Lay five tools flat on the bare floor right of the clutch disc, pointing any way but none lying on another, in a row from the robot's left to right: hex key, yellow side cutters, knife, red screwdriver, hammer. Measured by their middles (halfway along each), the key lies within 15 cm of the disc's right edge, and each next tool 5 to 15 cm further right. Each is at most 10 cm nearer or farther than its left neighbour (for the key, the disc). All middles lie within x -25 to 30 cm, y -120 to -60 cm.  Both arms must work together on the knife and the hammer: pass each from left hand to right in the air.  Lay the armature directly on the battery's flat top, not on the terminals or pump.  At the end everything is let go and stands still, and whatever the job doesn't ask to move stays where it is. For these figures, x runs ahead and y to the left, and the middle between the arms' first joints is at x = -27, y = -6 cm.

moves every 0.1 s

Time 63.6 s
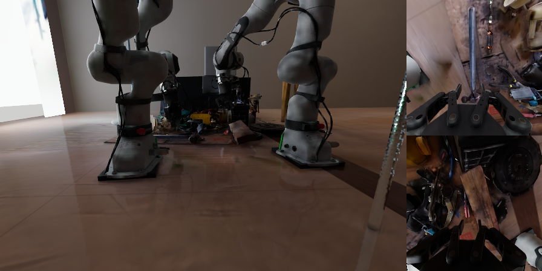C514 R539533519514599491592483463042e589402444 L465545474513599495532500595057e452404385

R481525514500490496500
R484527513501490497500
R485526512501491497500
R488520511500493497500
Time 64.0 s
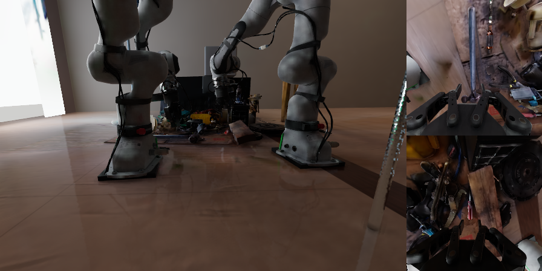C514 R536537519517598494594482470042e586403448 L465545474513599495532500595057e452404385

R491518510500495498500
R493516511500497498500
R495517511500497498500
R496518510500498498500
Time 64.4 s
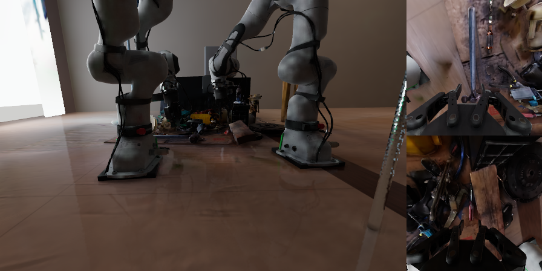C514 R535540520518598495595482473042e585404450 L465545474513599495532500595057e452404385

R497519510
R497520509
R498517509
R498515509
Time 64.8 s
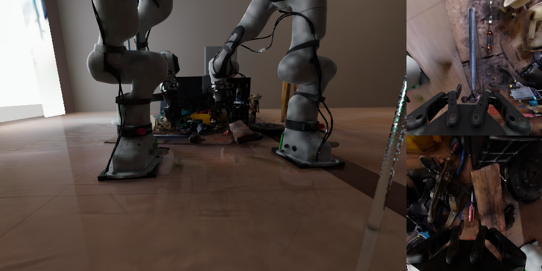C514 R534543520518598495595481475042e584404452 L465545474513599495532500595057e452404385

R498512509
R498510509
R498510509
R498510509
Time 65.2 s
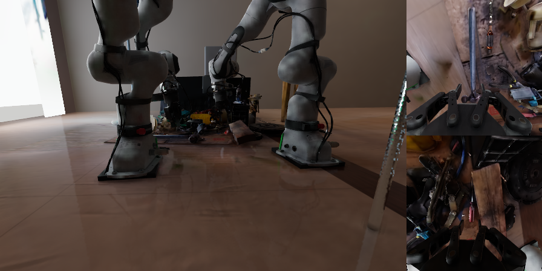C514 R535544520518598495595481475042e584405453 L465545474513599495532500595057e452404385

R498509509
R497507507
R497504505
R498501502
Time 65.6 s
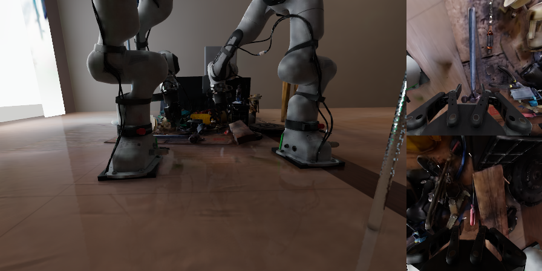C514 R534546522519598495595480475042e583406456 L465545474513599495532500595057e452404385

R499498500
R500497499
R501497498
R502497498
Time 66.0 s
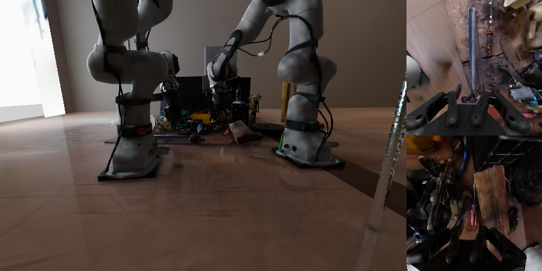C514 R533546522519598495595480475042e582406457 L465545474513599495532500595057e452404385

R503497498
R503497498
R503497498
R503497498
R502497498
R502497498
R502497498
R502498497
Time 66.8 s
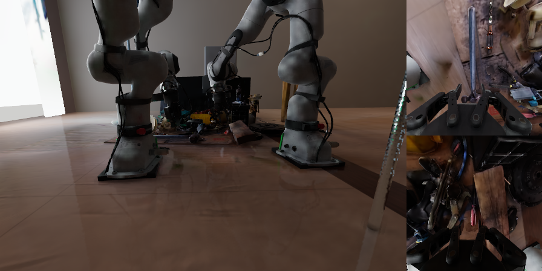C514 R534546523519598495595480474042e582406456 L465545474513599495532500595057e452404385

R502499497
R501500498
R501501498
hold
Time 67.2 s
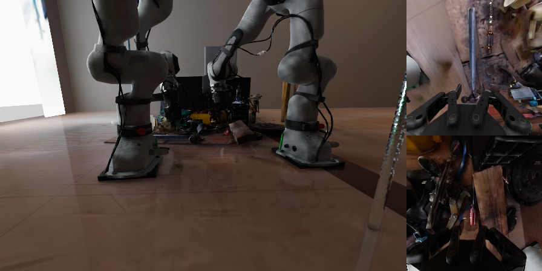C514 R534546522519598495595480475042e583406456 L465545474513599495532500595057e452404385

hold
hold
hold
hold
R502513499500499501487 L504513501500499500490
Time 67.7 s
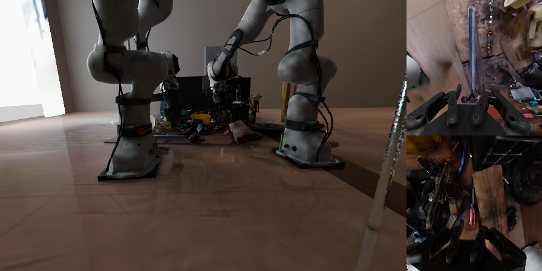C514 R534546522520598495595480475042e583406456 L465545474513599496532500595056e452403387

R505523497500499501487 L508523501500498500490
R505526498500499501488 L509526499500498500490
R505530499 L510529496
R503530502 L510526496
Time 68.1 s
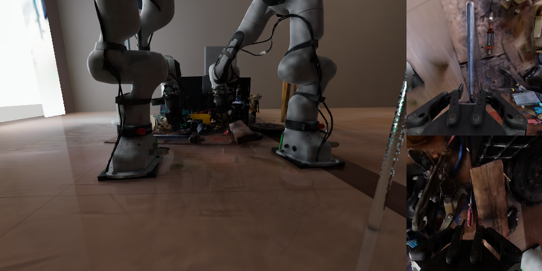C514 R536550520520598495595480476029e583406456 L466550475511599497532500595046e451401394

R501530504 L509523497
R499528504 L508519498
R498523504 L508512499
R497520504 L508510499
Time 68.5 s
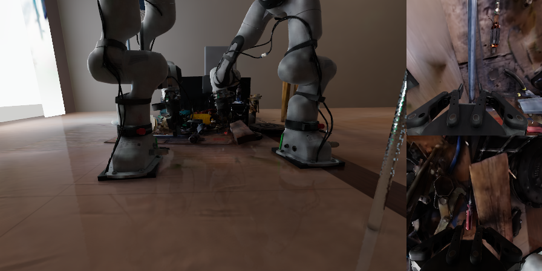C514 R538555519520598495595480476029e581408459 L467557474511599496530501595046e450400406

R497518504 L507508500
R498518504 L507508500
R498518504 L506507500
R498518504 L506507500
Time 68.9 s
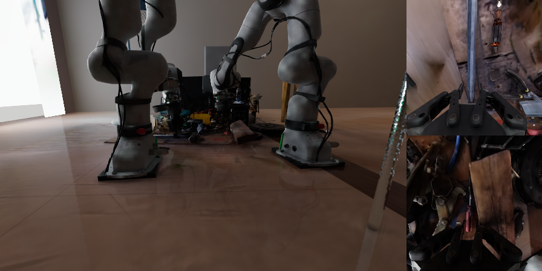C514 R538557520519598495595480476029e581409461 L467559474511599496529501596046e449400410

R498518504 L505507500
R498516503 L505505500
R498515503 L504503500
R499513503 L504501500
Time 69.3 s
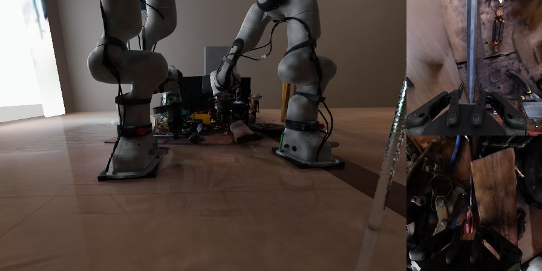C514 R538559520519598495595480476029e580409462 L468561474511599495529501596046e449400414

R499512503 L504500500
R499511503 L503499500
R499511503 L503499500
R499511503 L502499500
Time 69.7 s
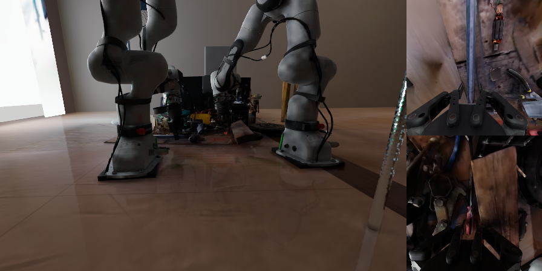C514 R538560520519598495595480476029e580410462 L468561474512599496530500595046e449400414

R498508503
R497504503
R496500503
R496498503
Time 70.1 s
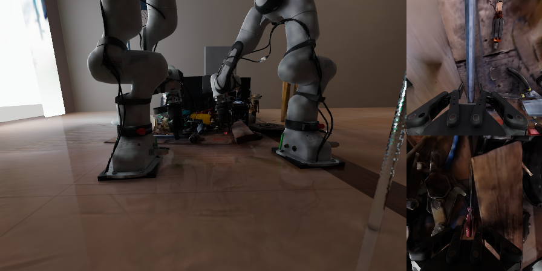C514 R538562520519598495595480475029e579411464 L469561474513599496531500595046e449400414

R497498502
R499498501
hold
hold
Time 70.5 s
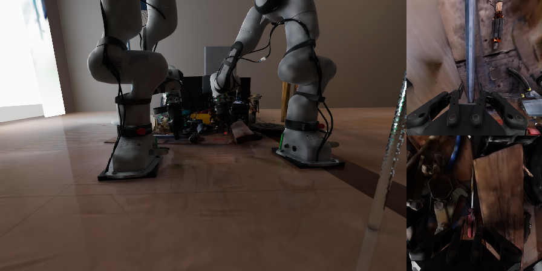C514 R537562521518598495595481475029e579411464 L469561474513599496531500595046e449400414

hold
hold
R501499499500500499471 L499499501500500500460
R501499499500500499471 L499499501500500500460
R501499499500500499472 L499499501500500500460
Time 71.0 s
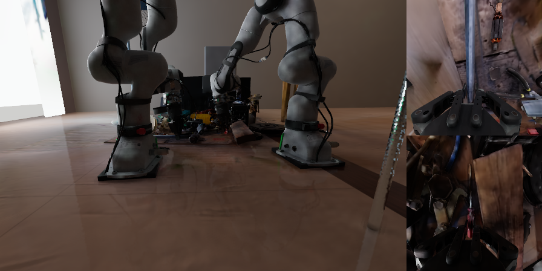C514 R538562521519598495595481475016e579411464 L469561474513599496530500595024e449400414

R500499499500500500484 L499499500500500500474
R500498500500500500485 L500499500500500500480
R500498500500500500485 L500499500500500500480
L500499500500500500480
hold
R499496496497500501490 L500491500
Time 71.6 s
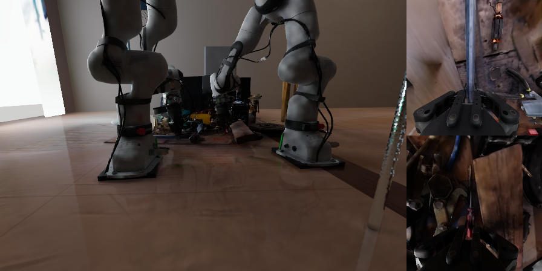C514 R538562521519598495595480475016e579411464 L469561474513599496530500595021e449400414

R498494492495500501490 L500483500
R494492478494500502490 L500471500
R489491465494500503490 L499460502
R487491454495500503490 L497455505
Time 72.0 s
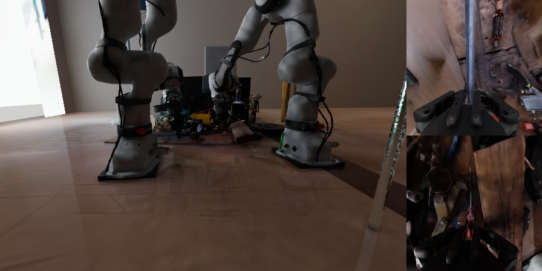C514 R536561516520598491595479476016e579410463 L470556473515599493532502595021e450400405

R488490448496500503490 L495454506503499503490
R491489445497500503490 L493456505503499503490
R493473454 L493455503503498503490
R493457465 L494453503502497503490
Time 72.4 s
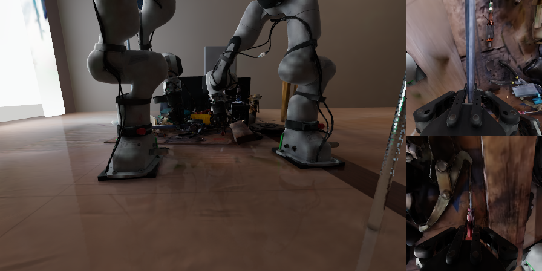C514 R531560504519597488595479478016e579408459 L470547473515599494533501594021e452403389

R499438474501501502490 L497450504502496503490
R505424479501500502490 L501447506502495502490e509527438
R526429484501498502490 L508446509503495502490e508526448
R545439487501496503490 L512446511503495502490
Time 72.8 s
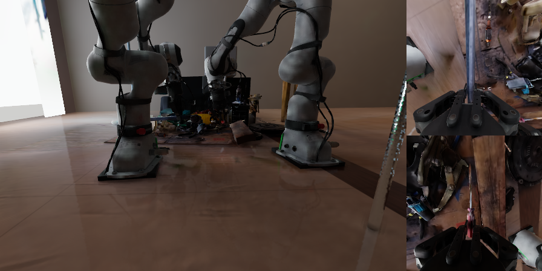C514 R532540500521597489595477478016e586402443 L471534473515599494531501595021e454409374

R556461492501496503490 L515453512503496503490
R560479495500497504490 L517460512502496502490
R556491497499498504490 L517467511501496502490
R554498499499498504490 L519472511501496502490
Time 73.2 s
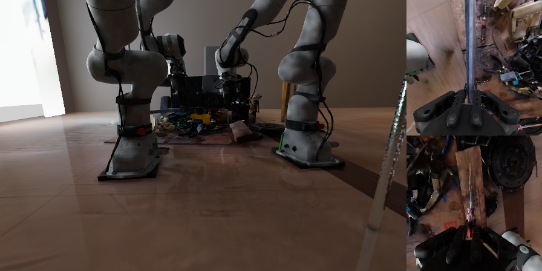C514 R547532500521597491596477481016e595399429 L476525475515599495529500596021e455412368

R551500500499498504490 L521474512501496502490
R549500502500497504490 L523476512501497502490
R550499504501497503490 L525478513501497502490
R551499506502496503490 L527481513500497501490e505496509
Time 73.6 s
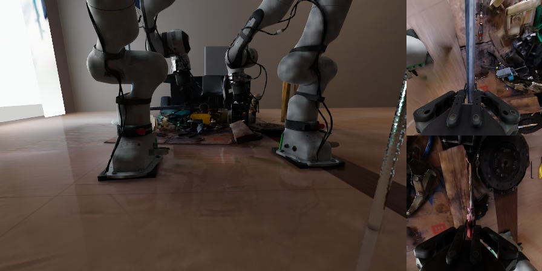C514 R561532501521597488596477483016e598399425 L482522477513599497528499596021e456412368

R551499507503496503490 L528483514500496501490
R552499507503496503490 L530485515499496500490
R553499507504495503490 L533487516499496499490
R551499507504495502490 L535489516498496497490
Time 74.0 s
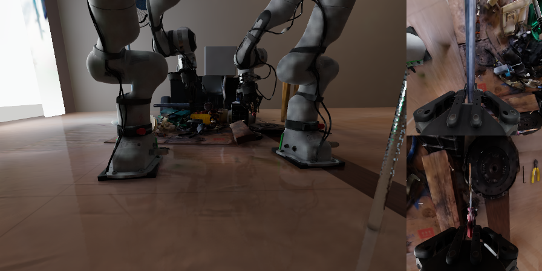C514 R576532504521597489596478485016e601399421 L488520479510599498527499596021e458412369

R551499507504495502490 L536490517498495497490
R551499506503496502490 L537491518498495496490
R549500506503496503490 L537491520499495496490
R550500506503495503490 L538491521500495496490
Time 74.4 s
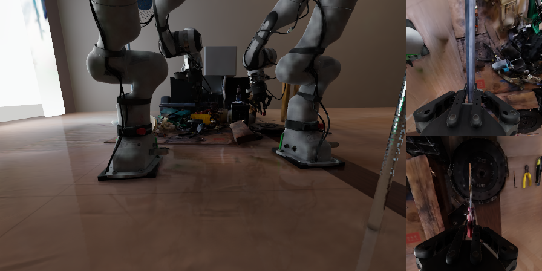C514 R588532506521597490597477487016e603400418 L494520480510599496526501597021e459410373

R550500506504495503490 L538491521500495496490
R549500506504495502490 L538491520500495497490
R548500505504495502490 L538491520500495497490
R548500505503495502490 L538490521500496497490
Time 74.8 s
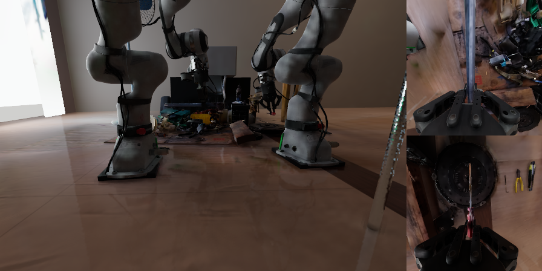C514 R603532509521597491597478489016e604400417 L502520482510599497524501597021e460409378

R547500505503495502490 L536490521500496497490
R547500506503495502490 L536490521500496497490
R548500506504495502490 L536490521500496497490
R546501507503496502490 L535490521500496497490
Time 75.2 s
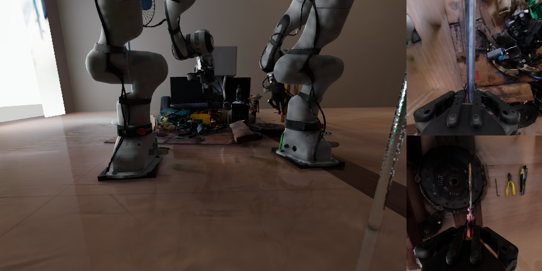C514 R619532511521597493597478492016e605400416 L511520485511599497523501597021e462407384

R547501507503496502490 L535490522500496498490
R548501509502495502490 L535490522500496498490
R548502511502495501490 L535489522500496498490
R549503512502495501490 L536489522500496498490
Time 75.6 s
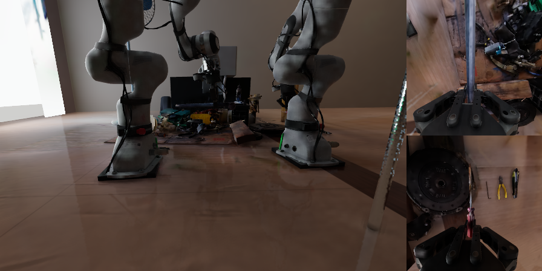C514 R633531512520598495598480494016e606400417 L518520487511599497521501598021e463405390

R550504513501495501490 L536488523500496497490
R549505513501495501490 L536488522500496497490
R551505513501495500490 L537488522501496497490
R552505514501495500490 L538488522501496497490
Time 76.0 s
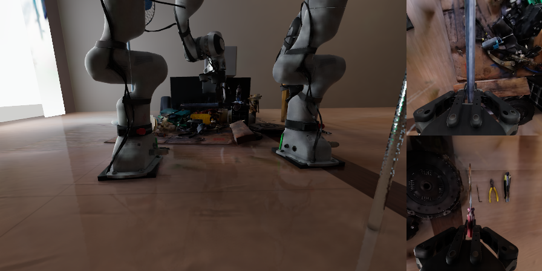C514 R646531514519598496598480496016e607400421 L525521490510599497520501598021e463404397

R551505513501495500490 L538487522501496496490
R552505513501495500490 L539487522500496496490
R553505513501495500490 L540486522500496495490
R552505513501496500490 L540485522500496495490
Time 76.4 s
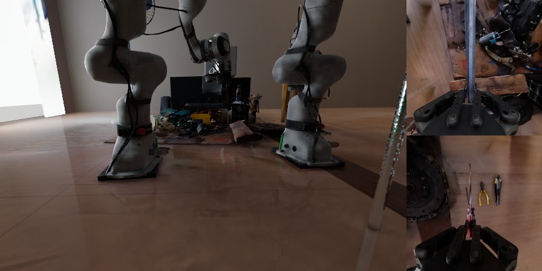C514 R661531517520598497598480499016e609400427 L532522492507600498519501598021e462403406

R552505513501496500490 L541483521499496494490
R537506511501497500490 L536482519499497493490e446497580
R536506512501497501490 L537479520500497492490e442502585
R536506512501497502490 L538475523502496492490e441505585
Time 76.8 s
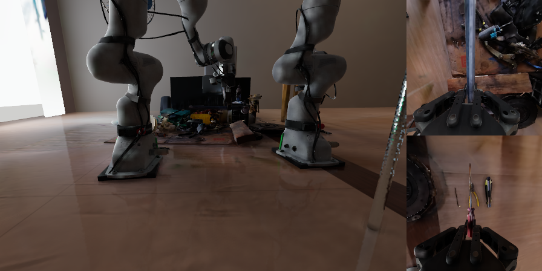C514 R672531518522598497598478501016e611400433 L536525493506600495518504598021e461403416

R543505513502496502490 L543470525503496492490e441508586
R550504513502497502490 L550465526504496492490e442511588
R551505513502497501490 L554461528505496492490e443514589
R552506513502497501490 L558459529505495492490e444516591
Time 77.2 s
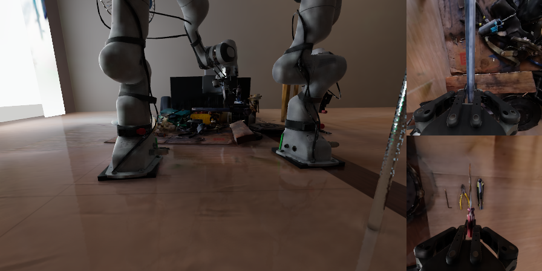C514 R685530521521598498598480504016e613401441 L541527494507599493517506598021e462404423

R538506512502497501490 L551459529506495492490e443515585
R539506512502497501490 L550461531506495494490e446518587
R540506512502497501490 L546465532506496495490e449520588
R547508512502497501490 L545466530506497496490e450522588
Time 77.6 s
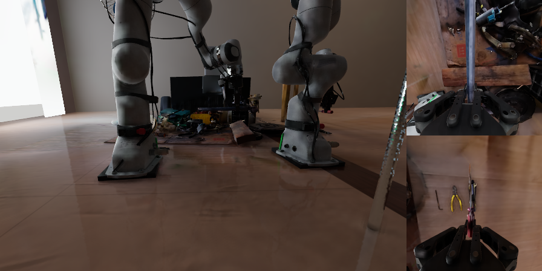C514 R695531523520598498598480506016e616403449 L550526497510599493515506599021e465406428

R553511512502497500490 L547466527506497496490e450524589
R554513511502497500490 L548464525506497496490e448524590
R552522511502497500490 L549462524506496495490e447525592
R549529512502497500490 L550461523506496495490e446525593
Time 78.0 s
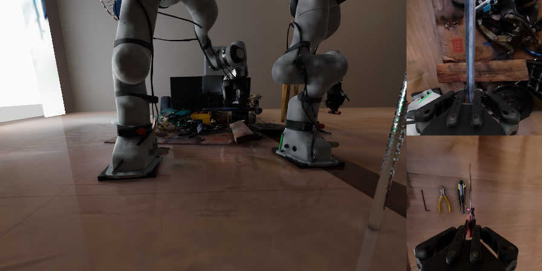C514 R709533525520598499598481508016e620407458 L557528501509599494514505599021e471410430

R545534512502496500490 L549460522505496495490e445525593
R538541511502496500490 L549460521505497495490e446526594
R532547510503497500490 L550460521505497495490e446527595
R527548509503497500490 L550460520505496494490e446526595
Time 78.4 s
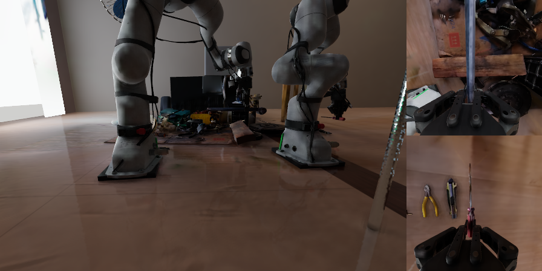C514 R717542527519598500598481511016e625413467 L562528503508600494513505599021e475413432

R520535506503498500490 L543459518505496494490e441522591
R516530505503498500490 L541459516504497494490e440521590
R512525504503499500490 L538458515504497494490e438519589
R510523504503499500490 L537457514504497493490e438518588
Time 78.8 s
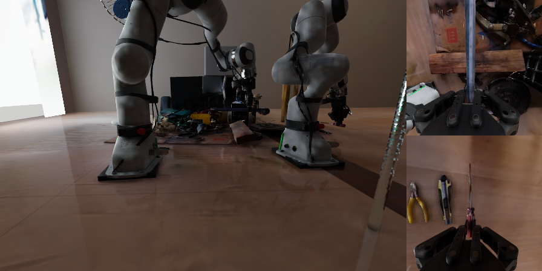C514 R720553528519598499597481512016e630419473 L568528505507600494512505599021e480416434

R509522503503499500490 L536456514505497493490e437516586
R509517502504499500490 L533456513505497493490e436514584
R509515501504500500490 L532456512505497494490e436514584
R509513501504500500490 L532456511504497494490e437513583
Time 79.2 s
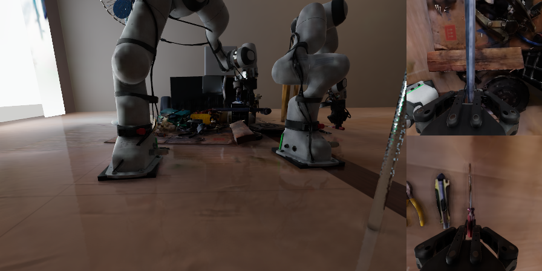C514 R720558528519598500597481512016e631421475 L570528506507600494512505599021e481417435

R509513501503500500490 L533456512504497494490e438513582
R508512501503499500490 L533456512505497493490e438513582
R508513501503499500490 L531457512505497493490e438511580
R508513501503500500490 L529457511505497493490e437509579
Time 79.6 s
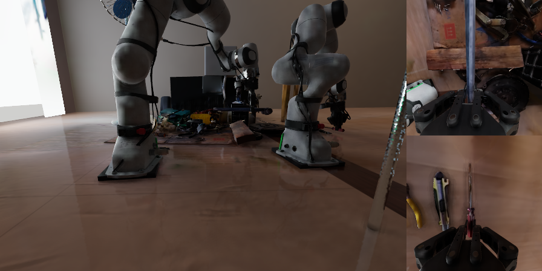C514 R720561528519598499597481513016e632423476 L572529507507600494511505599021e482419435

R509511501503500499490 L527456510505497493490e436508577
R509509501504500499490 L526456510505497493490e436507576
R508507501504500500490 L526455509505497493490e436507576
R508506500503500500490 L526455509505497493490e436507576
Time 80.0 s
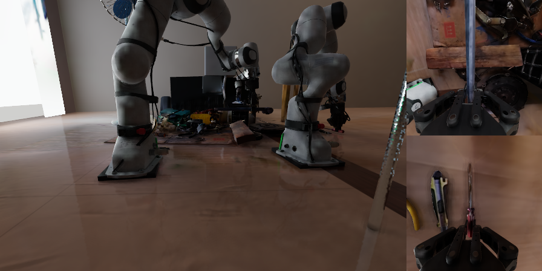C514 R720562528520598500597481513016e633424477 L573528507508600495511504599021e483419435

R508504500503500500490 L523459508504498494490e436507576
R508504500503500500490 L513469506503498496490e435507577
R508504500503500500490 L502482503e435507578
R508504500503500500490 L494494502e436508580
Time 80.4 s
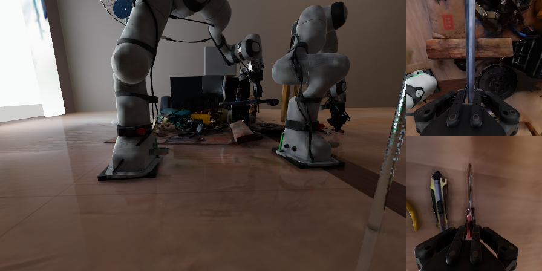C514 R721563529519598500597481512016e633424477 L581517509514599499509500600021e482418434

R507504499 L492502501e438510580
R505503499 L493505501e439511581
R502501500 L496505499e439511581
L498504499e440511580
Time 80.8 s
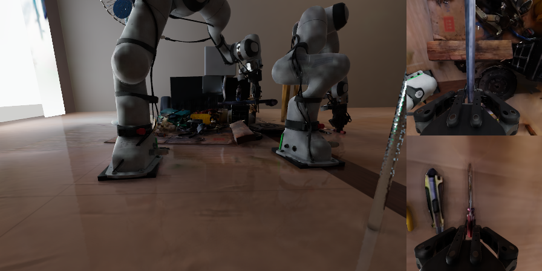C514 R723564528519598502597480512016e635425477 L579517509513599498508501600021e482418434

R499499502 Le440511580
R498499502 Le440511580
R499499500 Le440511581
Le439511581
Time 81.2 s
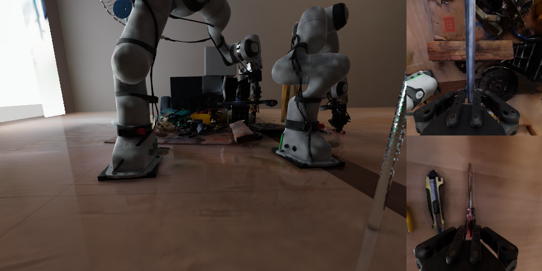C514 R723564529519598502597480512016e635425477 L579518509513599498508501600021e482418434

L500499502e439511581
L500499502e439511581
hold
hold
hold
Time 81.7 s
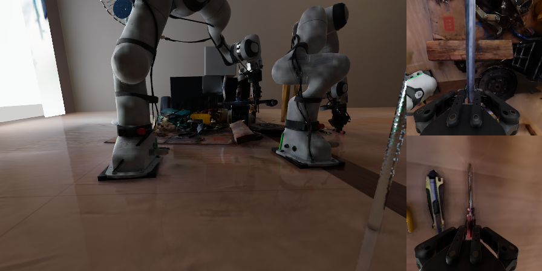C514 R723564529519598502597480512016e635425477 L579518509513599499508500600021e482418434

R499498499500500500535
R499498499500500500535
R499498499500500500535
R499498499500500500524
